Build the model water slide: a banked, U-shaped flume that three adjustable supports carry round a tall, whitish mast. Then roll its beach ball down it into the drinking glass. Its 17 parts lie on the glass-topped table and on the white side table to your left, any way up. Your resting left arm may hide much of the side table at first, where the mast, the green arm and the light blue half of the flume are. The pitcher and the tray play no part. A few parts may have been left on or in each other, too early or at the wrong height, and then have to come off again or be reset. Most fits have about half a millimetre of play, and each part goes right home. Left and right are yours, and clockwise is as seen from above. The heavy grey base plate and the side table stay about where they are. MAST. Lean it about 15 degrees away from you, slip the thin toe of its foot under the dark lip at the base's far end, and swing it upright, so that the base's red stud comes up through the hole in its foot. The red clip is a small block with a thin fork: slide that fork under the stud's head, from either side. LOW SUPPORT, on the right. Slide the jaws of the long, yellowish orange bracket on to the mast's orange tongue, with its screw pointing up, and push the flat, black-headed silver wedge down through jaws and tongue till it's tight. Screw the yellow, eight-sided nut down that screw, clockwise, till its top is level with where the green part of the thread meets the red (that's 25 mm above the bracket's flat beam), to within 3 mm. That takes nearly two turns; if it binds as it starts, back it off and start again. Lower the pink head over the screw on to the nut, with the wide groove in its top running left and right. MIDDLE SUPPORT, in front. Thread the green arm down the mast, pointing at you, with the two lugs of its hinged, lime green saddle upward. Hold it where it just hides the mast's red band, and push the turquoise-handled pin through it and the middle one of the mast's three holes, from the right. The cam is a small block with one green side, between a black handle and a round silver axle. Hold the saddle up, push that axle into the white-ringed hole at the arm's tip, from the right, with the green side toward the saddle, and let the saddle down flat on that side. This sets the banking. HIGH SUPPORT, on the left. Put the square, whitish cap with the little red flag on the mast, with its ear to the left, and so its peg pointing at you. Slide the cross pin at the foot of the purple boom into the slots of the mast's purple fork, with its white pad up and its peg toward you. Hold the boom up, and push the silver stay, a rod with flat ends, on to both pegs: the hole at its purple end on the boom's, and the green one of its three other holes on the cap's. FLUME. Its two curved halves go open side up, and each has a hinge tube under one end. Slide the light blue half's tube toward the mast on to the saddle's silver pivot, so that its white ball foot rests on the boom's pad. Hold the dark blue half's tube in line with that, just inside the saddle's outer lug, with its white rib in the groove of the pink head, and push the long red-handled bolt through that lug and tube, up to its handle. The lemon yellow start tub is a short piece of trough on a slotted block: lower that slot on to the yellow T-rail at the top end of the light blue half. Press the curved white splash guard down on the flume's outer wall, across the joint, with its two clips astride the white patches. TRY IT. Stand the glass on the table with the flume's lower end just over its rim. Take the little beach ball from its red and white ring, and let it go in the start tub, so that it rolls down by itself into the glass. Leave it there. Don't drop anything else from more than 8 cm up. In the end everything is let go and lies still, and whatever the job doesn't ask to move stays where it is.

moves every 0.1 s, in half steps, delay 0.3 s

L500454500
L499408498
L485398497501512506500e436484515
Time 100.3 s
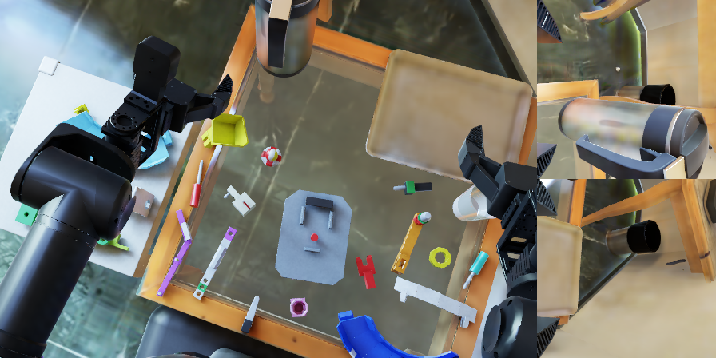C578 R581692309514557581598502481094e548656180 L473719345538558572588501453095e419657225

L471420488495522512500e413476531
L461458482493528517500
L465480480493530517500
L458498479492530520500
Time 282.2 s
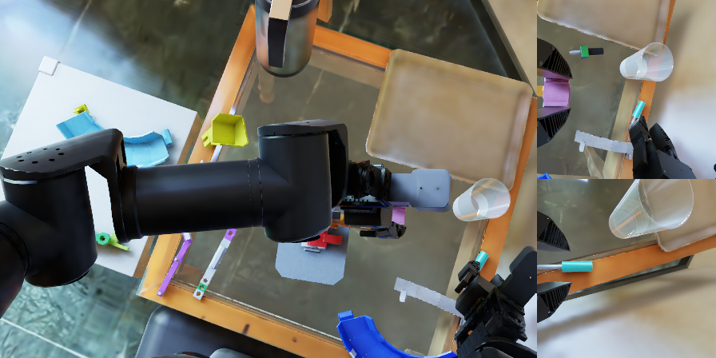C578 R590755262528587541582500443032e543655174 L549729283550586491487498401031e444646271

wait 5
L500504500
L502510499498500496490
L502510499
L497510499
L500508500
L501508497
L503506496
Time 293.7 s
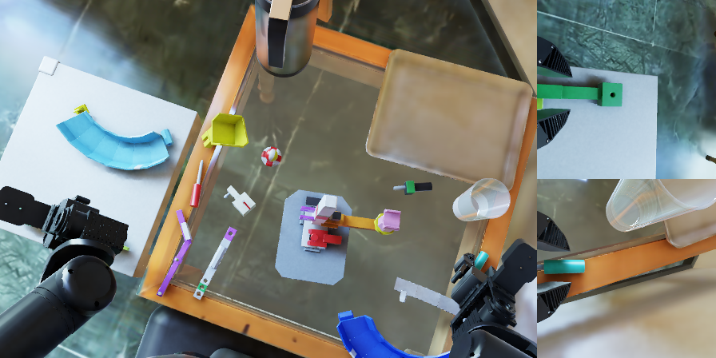C578 R593769265528587541582500443032e548657185 L404759284450585514533504594034e406652220

hold
R499500503500498500468
R499500503500498500468
R501500502500500500479
R500500500500500500487
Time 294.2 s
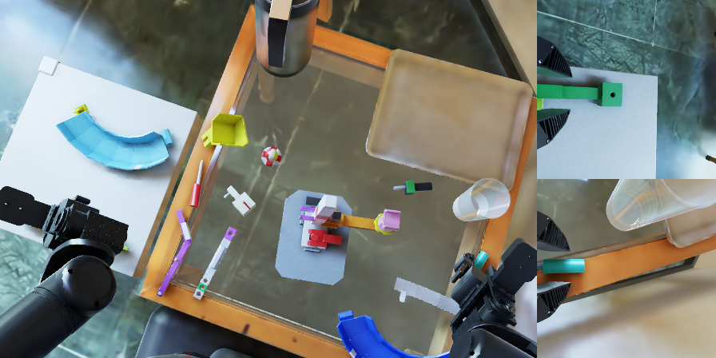C578 R593769266528587541582500443022e549657185 L404759284450585514533504594034e406652220

R500500500500500500487
R500500500500500500487
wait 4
R498490501e495500494
R497466504e484498481
R496448502e475498473
R496452502e476498476
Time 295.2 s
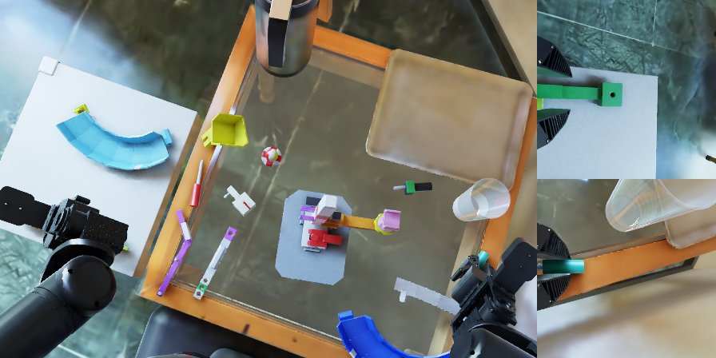C578 R593768266528587541582500443014e549657185 L404759284450585514533504594034e406652220

R498478501e487498489
R495496503
R491502500
R493500499
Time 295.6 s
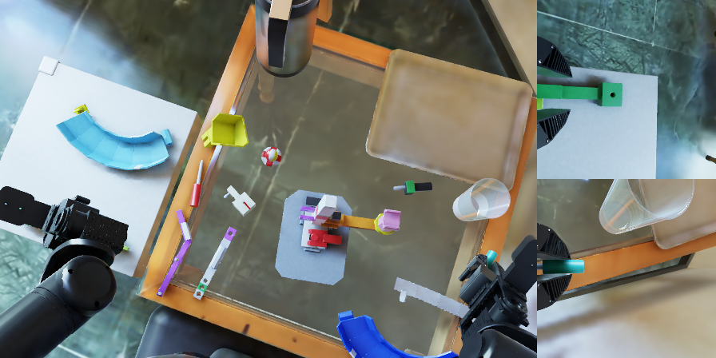C578 R594760266529587541582499443014e546656181 L404759284450585514533504594034e406652220

R494500501
R496500502
hold
hold
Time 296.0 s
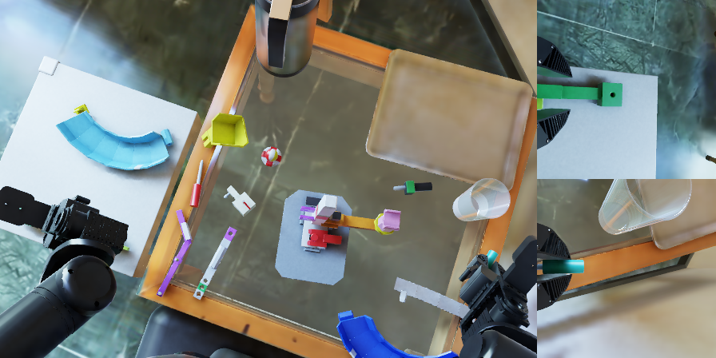C578 R594760266528587541582500443014e545656181 L404759284450585514533504594034e406652220

R481498498502492499490e497498486
R428490492508468498490e487488448
R356480478513442500490e479476407
R302472456514430506490e475462387
R288464447513432511490e478456396
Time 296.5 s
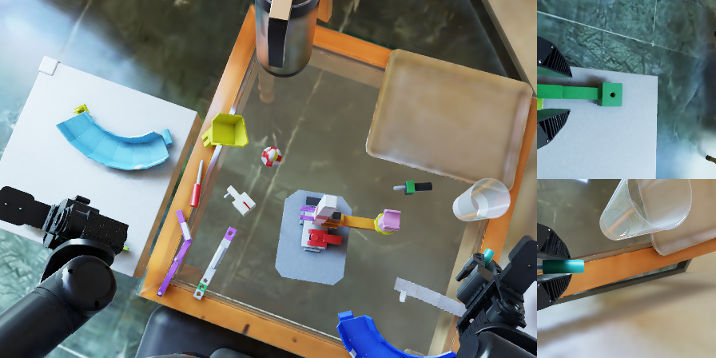C578 R590759266526586544585501448014e544655178 L404759284450585514533504594034e406652220

R345468456508454512490e488466429
R434484477505480504490e498484470
R493494495
R505500497
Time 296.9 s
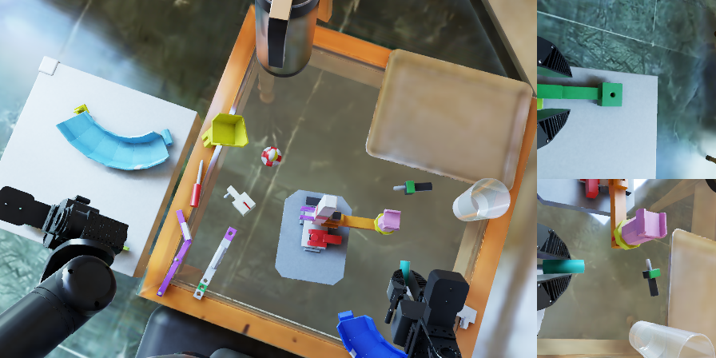C578 R552753260498581559599510490015e539649160 L404759284450585514533504594034e406652220

R504502495
R504500495
R504500495
hold
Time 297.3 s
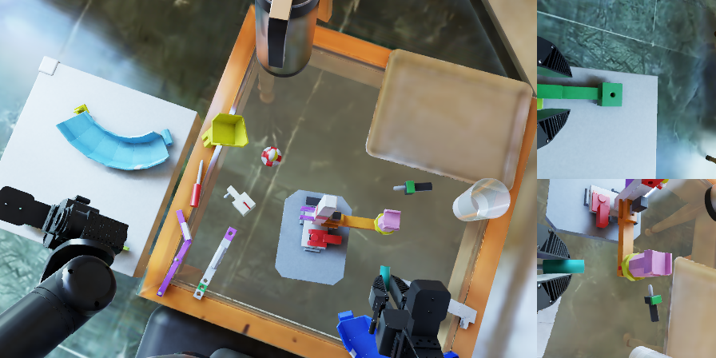C578 R547751258494580560599511495015e539648157 L404759284450585514533504594034e406652220

hold
hold
hold
R498528492493496495490e503508514
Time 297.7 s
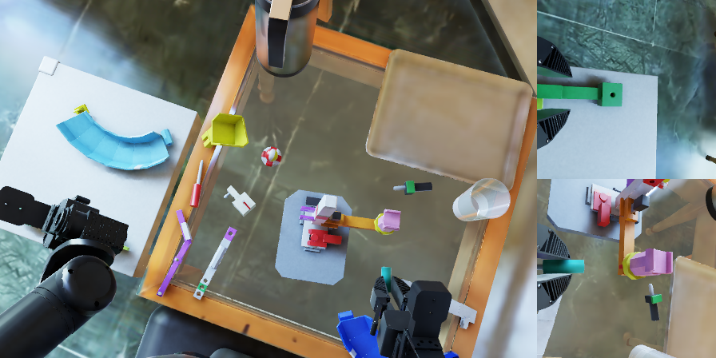C578 R548751258494580560599510496015e540648158 L404759284450585514533504594034e406652220

R501576475480488483490e510520537
R503584471478486480490e513522543
R500542487488492490490e507512523
R500510500
R502500504
hold
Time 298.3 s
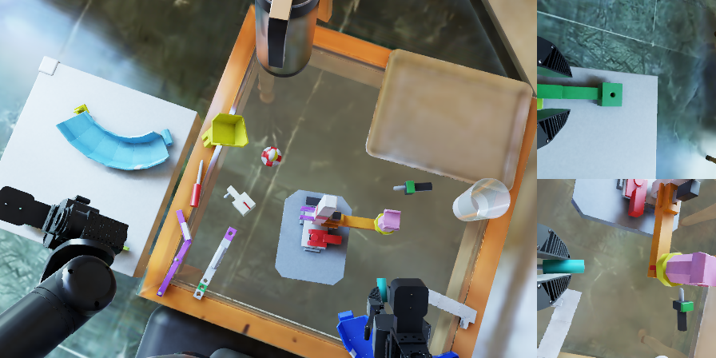C578 R548763253498586550600500503015e541650162 L404759284450585514533504594034e406652220

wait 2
R500510500e501502506
R501528502e502508517
R501532502e502508521
R498516501e499504512
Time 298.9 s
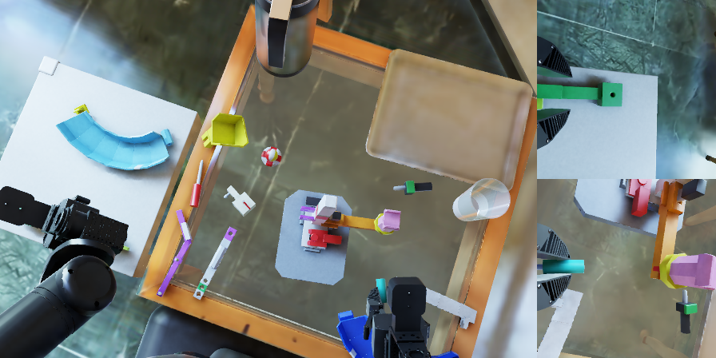C578 R548764253498587550600500503015e541651163 L404759284450585514533504594034e406652220

R494502501
R493498504
R493500504
R493500504
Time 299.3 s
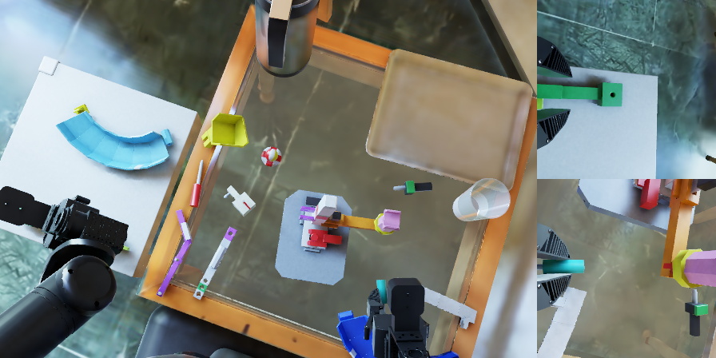C578 R549769253499587549600499504015e542652165 L404759284450585514533504594034e406652220

R493498504
R495498503
hold
hold
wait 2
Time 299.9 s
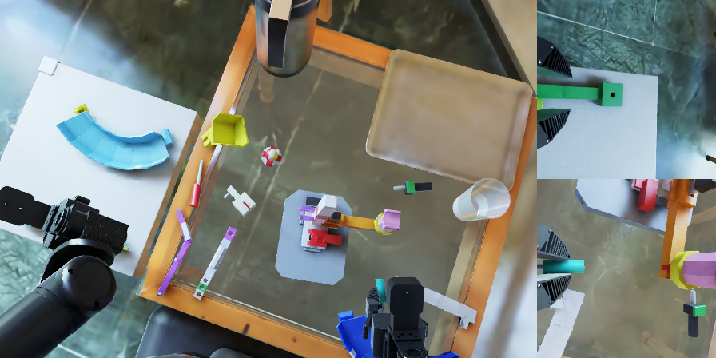C578 R548768253499587550600500503015e542652165 L404759284450585514533504594034e406652220

hold
R500500500500500500517
R500500500500500500517
R500500500500500500515
R500500500500500500506
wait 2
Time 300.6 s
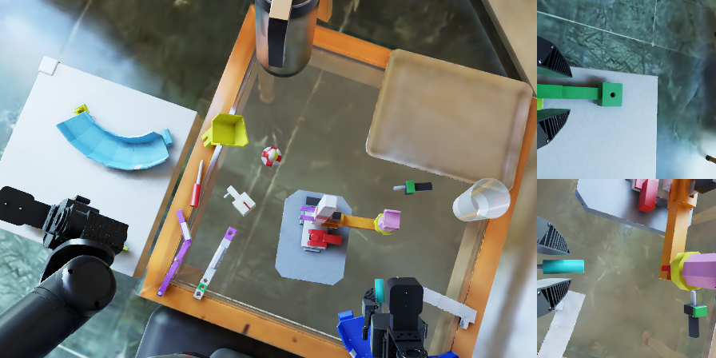C578 R548768253499587550600500503027e541652165 L404759284450585514533504594034e406652220

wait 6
R498492496501498502500e498496492
R496470484503494505500e495486469
R498444470502490508500e492474446
R504424455502488508500e493462429
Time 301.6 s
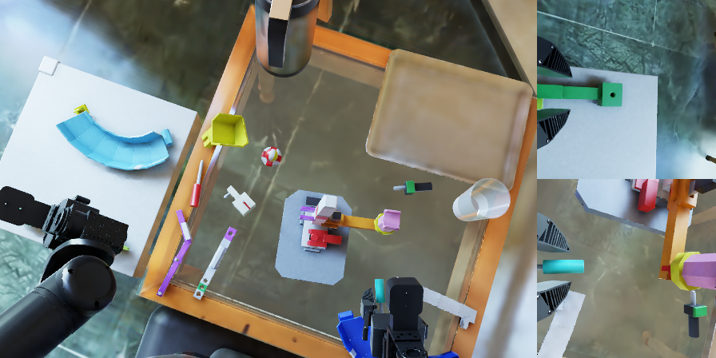C578 R548768253498587550600500503030e541651164 L404759284450585514533504594034e406652220

R512412453501486506500e496456426
R516420453500486504500e499458437
R515444472501490502500e500470460
R511478486e502488483
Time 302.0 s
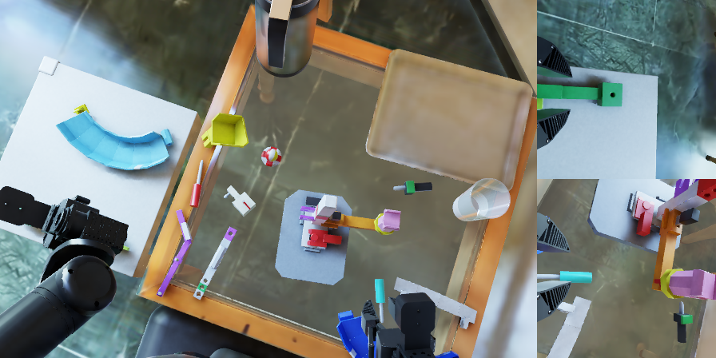C578 R546756247488585551599507511030e539646155 L404759284450585514533504594034e406652220

R507496496
R505500497
R505500497
R505502497
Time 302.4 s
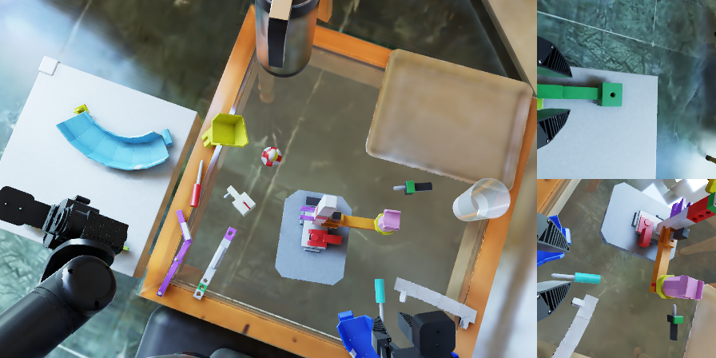C578 R547747242484585550598509516030e538641147 L404759284450585514533504594034e406652220

R505502497
R504500498
hold
hold
R496502506501496497500e502502504
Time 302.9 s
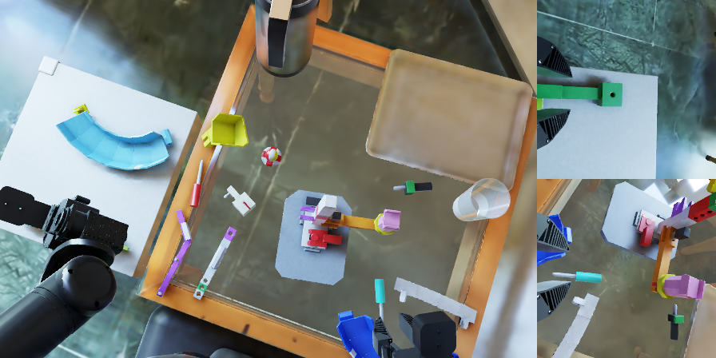C578 R547747242484585550598509516030e539641147 L404759284450585514533504594034e406652220

R485504519502484490500e505508511
R468508539505466484500e511516521
R453508553507452478500e516524532
R447508559509446473500e520526539
R441506560509442470500e521526541
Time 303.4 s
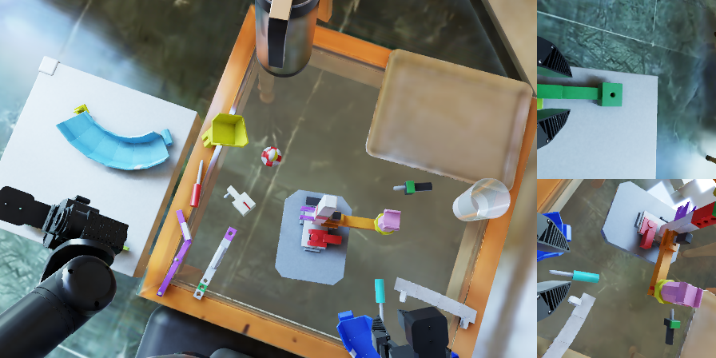C578 R546747245485586549597503525030e540642149 L404759284450585514533504594034e406652220

R442506553507440470500e521524541
R449504544508446471500e519520537
R461502534507458478500e517514529
R475502517503474487500e510508520
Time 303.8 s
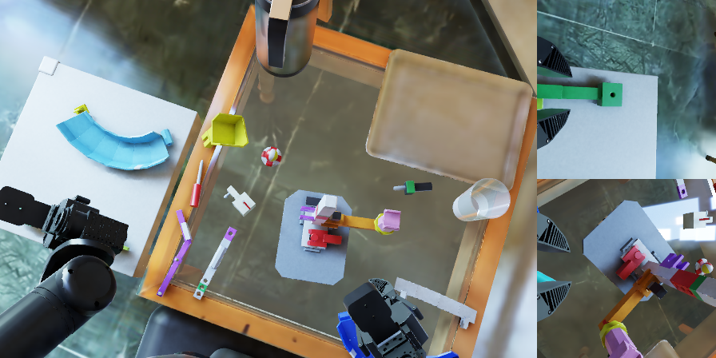C578 R536749256484587547577481561030e544647156 L404759284450585514533504594034e406652220

R489500510502490495500e505504509
R495500503
hold
hold
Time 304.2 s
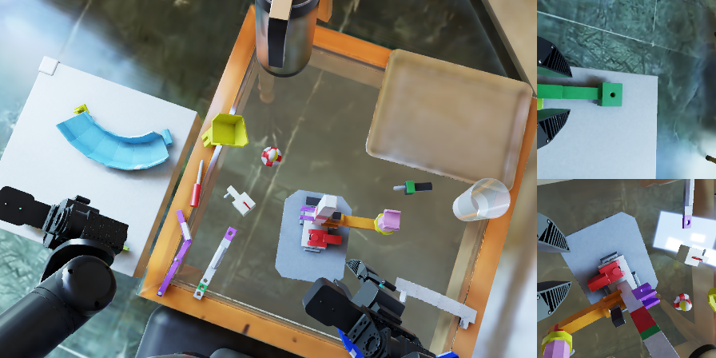C578 R530749262484587546556470577030e547650161 L404759284450585514533504594034e406652220

hold
R496500505500498500500e502502504
R481494516503490501500e505504509
R461486529507478501500e509508518
R441480539510466502500e514510527
R427476542510456502500e517514536
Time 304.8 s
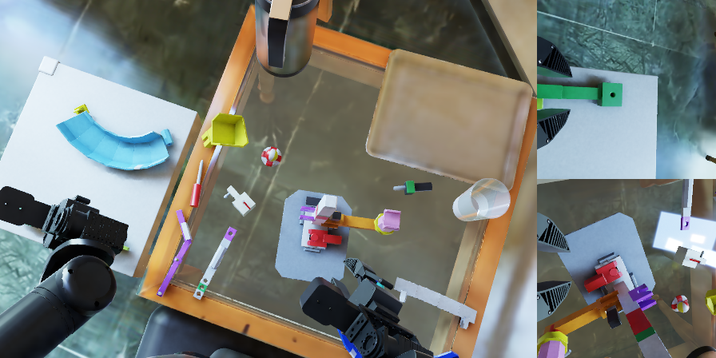C578 R529749263483587546554469578030e547650162 L404759284450585514533504594034e406652220

R419474539511446499500e520514544
R414476531512438496500e524514551
R416482516511434495500e527512556
R425488498510428488500e528510560
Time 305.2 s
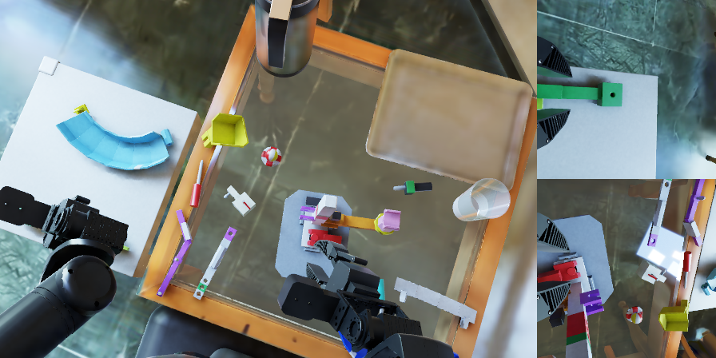C578 R516745270469584546531464588030e550652168 L404759284450585514533504594034e406652220

R441498481507424483500e530508563
R463508467504422478500e531504565
R494518458501422472500e532502567
R523526452499424467500e531498565
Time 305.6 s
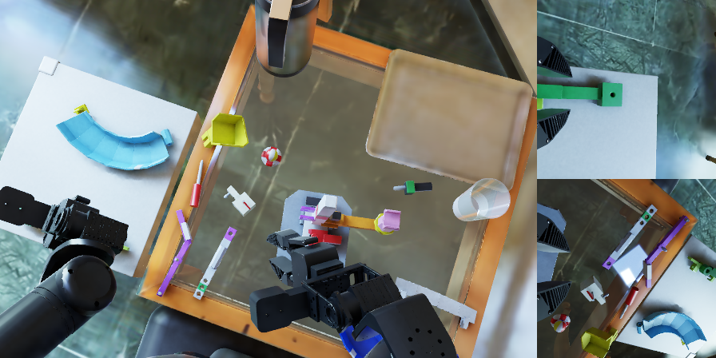C578 R499742271454583532482457588030e555655179 L404759284450585514533504594034e406652220

R550530454497428463500e530494563
R573530458496432462500e529490561
R595528467495436460500e529488557
R606522475495442460500e527486552
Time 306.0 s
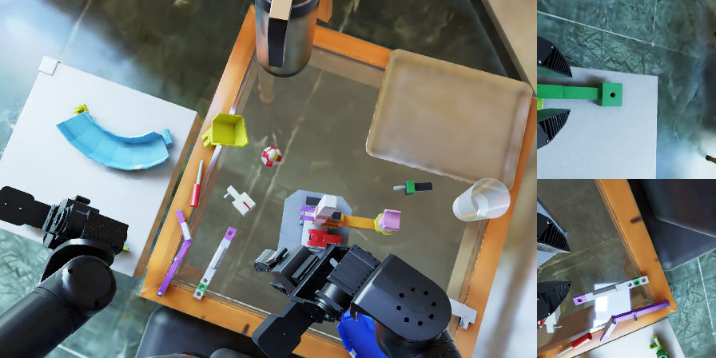C578 R499746261463592507429467562030e562655193 L404759284450585514533504594034e406652220

R607512485497450463500e523486544
R602506493496458466500e519488537
R589502499494468471500e514488531
R566498502496476479500e510492524
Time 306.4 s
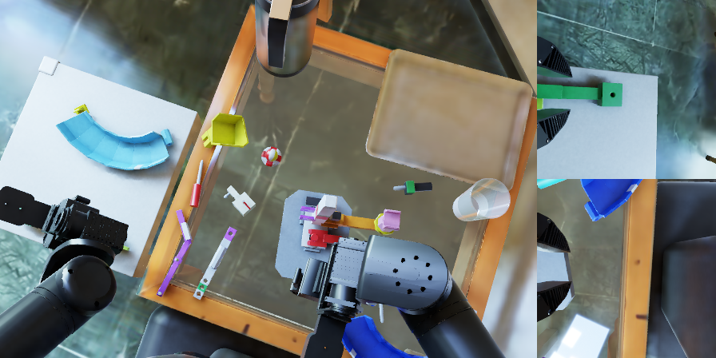C578 R519751254491599492403493524030e567652204 L404759284450585514533504594034e406652220

R539498502498486487500e508494512
R515498499500496496500e504498503
R504500500
hold
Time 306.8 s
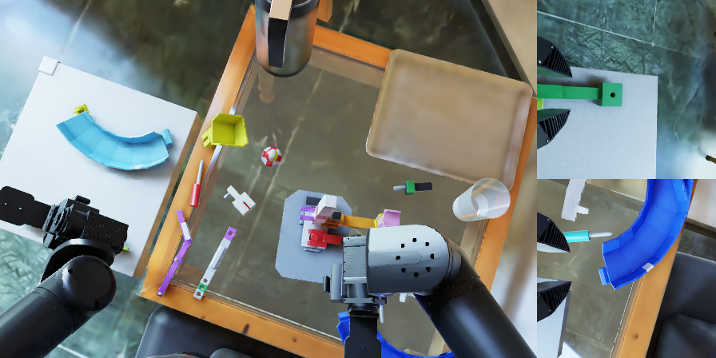C578 R535752253511599489401511503030e570650209 L404759284450585514533504594034e406652220

hold
hold
R521516505491498509500
R544534511481496516500
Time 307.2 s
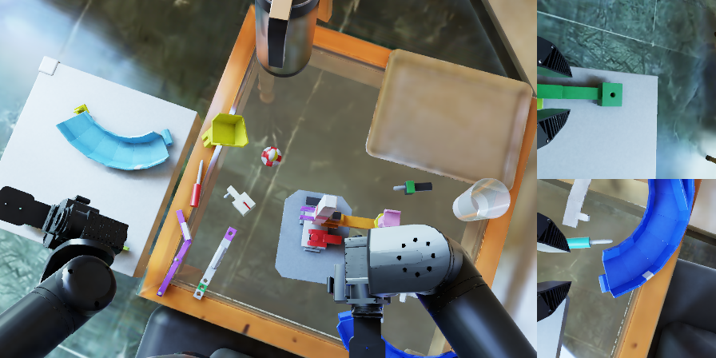C578 R537752253513599490401513502030e571650211 L404759284450585514533504594034e406652220

R550528519483496511500
R533528517488496511500
R524536508488496511500
R527532504488498508500
R513516504495498503500
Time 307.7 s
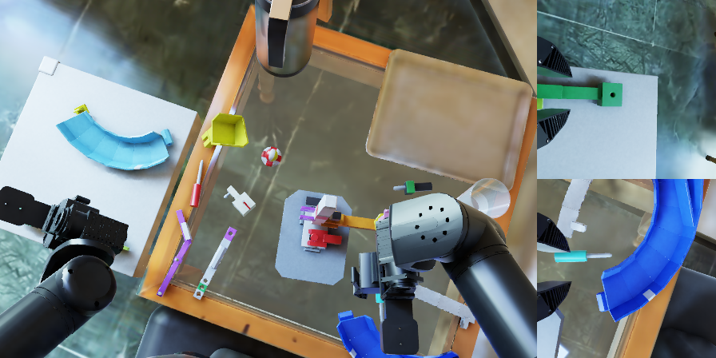C578 R544758255503598479400503499030e571646221 L404759284450585514533504594034e406652220

R504514500
R489520497
R488520495
R492514497
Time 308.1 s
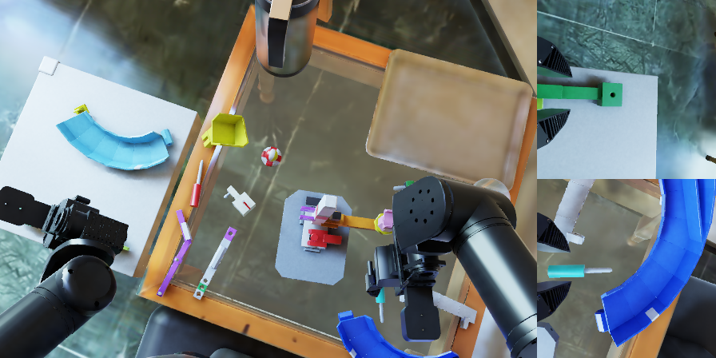C578 R550763255499597474400498498030e567643230 L404759284450585514533504594034e406652220

R493512499
R489514501
R489514501
R491512500
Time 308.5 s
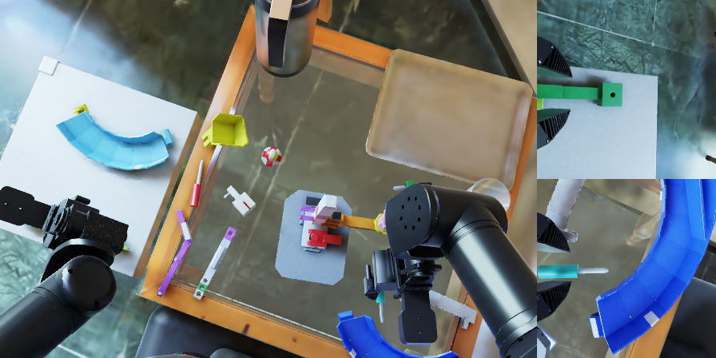C578 R549767254499597474400498498030e564644231 L404759284450585514533504594034e406652220

R493508499
R491504500500500500470
R490500503499500503470
R488500504499498503480
